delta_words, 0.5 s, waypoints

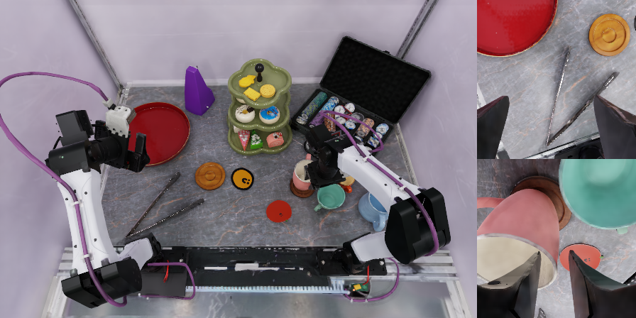R 205 856 392, 10 99 14, 24 11 -96, 30. L -317 683 409, 25 71 66, 94 0 -35, 86. Camera 954, -3 87 49, 100 3 0

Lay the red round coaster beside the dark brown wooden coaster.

R left 4 up 54 near 5 tipnear 1 ccw 4 tipright 1 open 1 L right 0 tipaway 0 open 1
